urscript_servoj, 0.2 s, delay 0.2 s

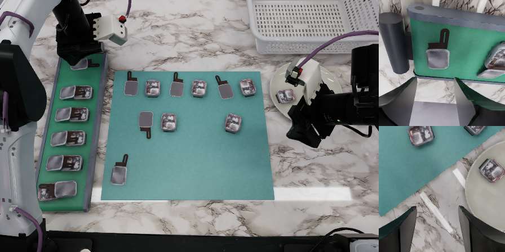R joints 1 76 52 -40 -31 -48, 279 -229 111, 34 53 -78, 84 -55 -1, 58. L joints -5 141 133 -81 3 76, 475 296 73, 2 -2 -100, -99 -16 -1, 53. Camera 7 3 704, 40 0 -92, 2 -100 1
servoj([0.0230, 1.3333, 0.9062, -0.7061, -0.5467, -0.8319]) # right
rq_move(87) # right
servoj([-0.0880, 2.4522, 2.3251, -1.4140, 0.0440, 1.3250]) # left
rq_move(104) # left

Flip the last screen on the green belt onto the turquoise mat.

rq_move(84) # right
servoj([-0.0842, 2.4917, 2.3070, -1.3965, 0.0208, 1.3033]) # left
rq_move(102) # left
